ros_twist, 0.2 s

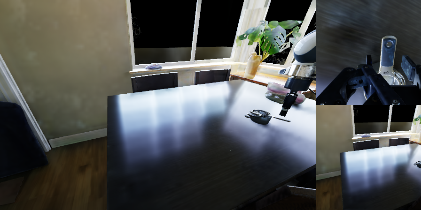R 459 -313 75, -6 17 -98, -22 96 18, 50. Camera 284 461 382, 79 -42 -45, -47 -88 0

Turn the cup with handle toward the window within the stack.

twist: {linear: {x: -0.006, y: 0.009, z: -0.063}, angular: {x: 0.00, y: 0.00, z: 0.00}}
gripper: {position: 0.049}
